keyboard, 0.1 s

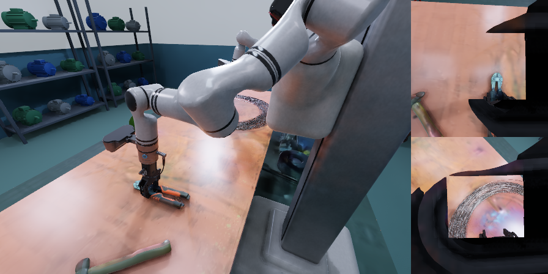R 139 340 1035, -16 98 7, -40 -13 91, 62. L -185 456 416, -12 99 5, 35 0 93, 44. Camera 472, 0 52 86, 100 0 0

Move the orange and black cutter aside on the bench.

L> w1 z18
